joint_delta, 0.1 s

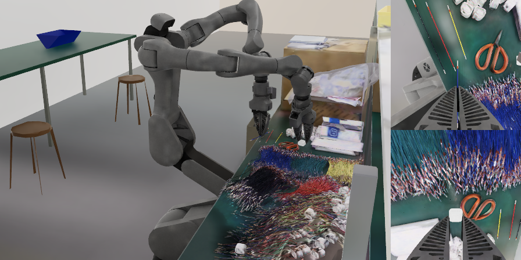R joints 4 -3 -98 -52 -126 50 -47, 334 122 54, 4 39 -92, -97 25 7, 27. L joints -38 41 132 -131 135 -46 39, 149 118 60, 7 -5 -100, 92 -38 8, 1. Base. Camera 532 -1840 797, -32 88 -34, 94 34 0

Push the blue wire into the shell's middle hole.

R509435523437541540500473 L483524470428482467426499 B500500500
